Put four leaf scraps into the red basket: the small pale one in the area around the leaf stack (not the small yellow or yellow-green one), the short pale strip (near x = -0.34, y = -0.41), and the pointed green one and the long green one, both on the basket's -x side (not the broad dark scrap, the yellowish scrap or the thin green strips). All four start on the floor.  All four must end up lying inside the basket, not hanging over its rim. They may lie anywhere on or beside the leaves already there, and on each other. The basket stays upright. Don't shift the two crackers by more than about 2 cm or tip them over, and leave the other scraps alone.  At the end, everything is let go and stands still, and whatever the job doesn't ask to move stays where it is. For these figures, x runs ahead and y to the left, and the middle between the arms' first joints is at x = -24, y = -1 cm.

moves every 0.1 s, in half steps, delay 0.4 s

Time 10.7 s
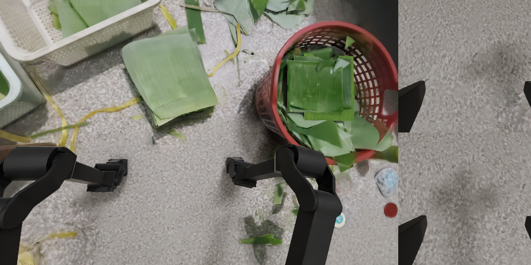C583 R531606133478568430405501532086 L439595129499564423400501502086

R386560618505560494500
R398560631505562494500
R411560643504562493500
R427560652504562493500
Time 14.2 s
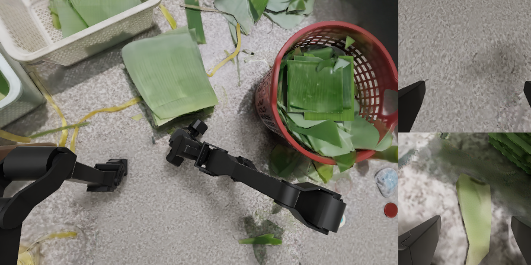C583 R498666249455583533559500580066 L439595129499564423400501502086

R499506499499500499495
R500504500
R503504500500500500494
R503504500500500500494
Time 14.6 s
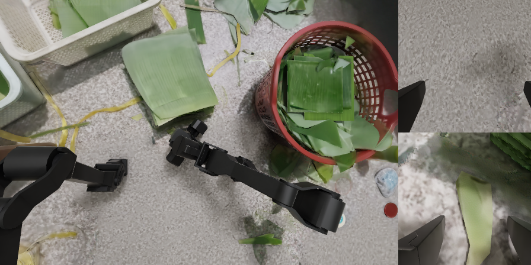C583 R498667249455583533559500580050 L439595129499564423400501502086

R504506498500500497494
R503502497500500497494
R501502499499500499495
R501502499499500499494
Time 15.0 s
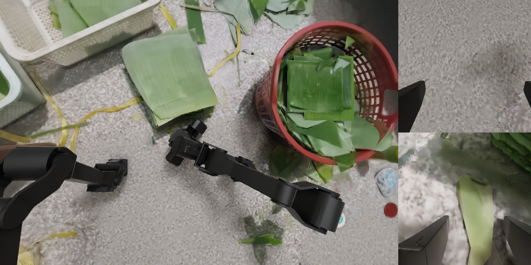C583 R497667249455583534560500580044 L439595129499564423400501502086

R503502500500500500494
R503502500500500500495
R503504500499500499494
R501502499500500500495
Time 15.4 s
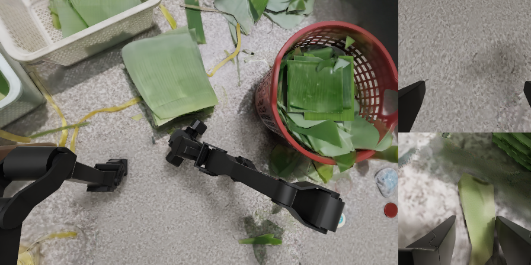C583 R497667249455583533559500581034 L439595129499564423400501502086

R503502500501500499494
R503504500500500497507
hold
R501488499
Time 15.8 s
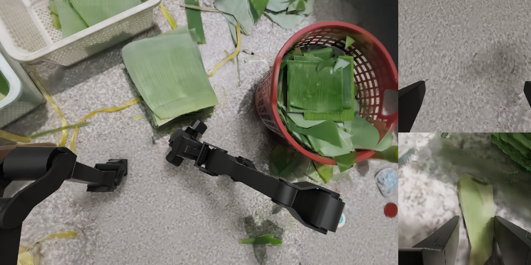C583 R497667249455583533559500580028 L439595129499564423400501502086

R501476499
R497468500
R494466503
R496466502
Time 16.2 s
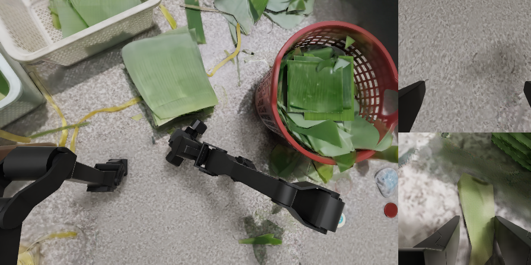C583 R497667249455583533559500580028 L439595129499564423400501502086

R499472501
R499484501
R499494501
R497496503
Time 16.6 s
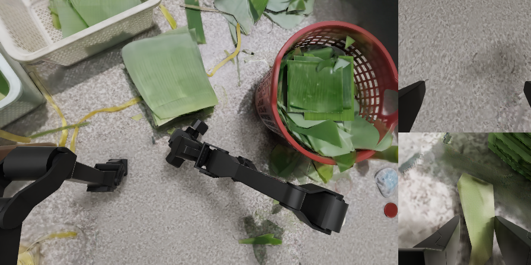C583 R498662249457584533559499581028 L439595129499564423400501502086

R497496500
R497496500
R497498500
hold
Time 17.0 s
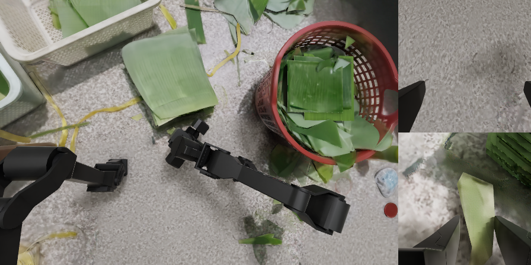C583 R498659249457584533560499580028 L439595129499564423400501502086

hold
hold
R499498499501498501500
R491492492501494501500
R485488481499490501500
